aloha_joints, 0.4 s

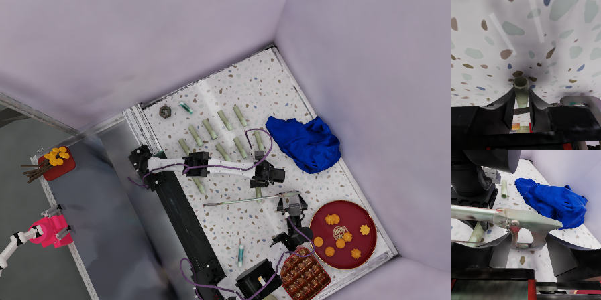R joints 3 117 57 46 -59 -25, 467 -146 97, 46 88 -13, 88 -43 20, 70. L joints -38 148 136 -76 0 -101, 381 -37 19, 2 -1 -100, 89 -46 2, 25. Camera 219 -13 1434, 9 13 -99, 84 -54 0
[-0.663, 2.590, 2.369, -1.326, -0.008, -1.756, 0.28, 0.046, 2.044, 0.986, 0.799, -1.024, -0.429, 0.79]

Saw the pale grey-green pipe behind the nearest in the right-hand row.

[-0.663, 2.601, 2.432, -1.382, -0.013, -1.757, 0.00, 0.049, 1.936, 0.979, 0.650, -1.007, -0.459, 0.34]
